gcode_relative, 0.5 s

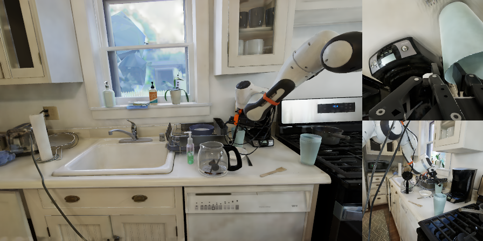R 778 -177 129, 32 -46 -83, 88 46 9, 26. Camera 49 677 453, 85 -47 -23, -49 -87 -4

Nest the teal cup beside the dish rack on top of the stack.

G91 G1 X-0.2 Y-0.1 Z-0.5 A0.0 B0.1 C-0.3 S26.2
